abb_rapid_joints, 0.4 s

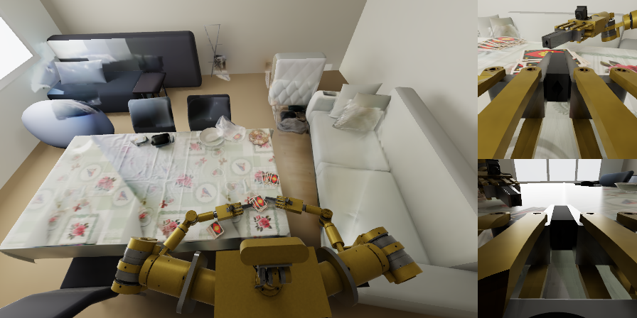R joints -97 76 105 -72 106 73 -110, 453 -121 32, 35 93 -9, 94 -35 0, 0. L joints 74 86 -69 -74 -87 41 82, 408 -2 36, 25 -96 -13, -97 -25 1, 0. Camera -111 80 1201, 62 -2 -79, -4 -100 -1
T_ROB_R: MoveAbsJ [-96.9,76.3,105.0,-71.9,106.0,72.5,-110.0], vmax, fine, tool0;
T_ROB_R: g_MoveTo 0.0;
T_ROB_L: MoveAbsJ [74.0,86.1,-69.3,-74.4,-87.5,41.3,82.1], vmax, fine, tool0;
T_ROB_L: g_MoveTo 0.0;

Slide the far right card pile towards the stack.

T_ROB_R: MoveAbsJ [-99.0,73.7,107.2,-82.5,105.8,71.5,-100.3], vmax, fine, tool0;
T_ROB_L: MoveAbsJ [75.8,81.4,-66.3,-86.8,-80.0,39.8,67.6], vmax, fine, tool0;
